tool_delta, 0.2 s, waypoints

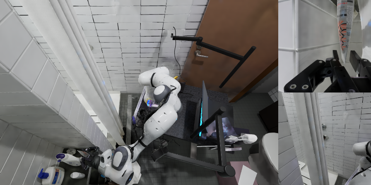R -350 876 153, -88 24 40, -42 0 -91, 25. Camera 1120, 0 82 57, 100 0 0

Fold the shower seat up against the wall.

R502499498499500500499
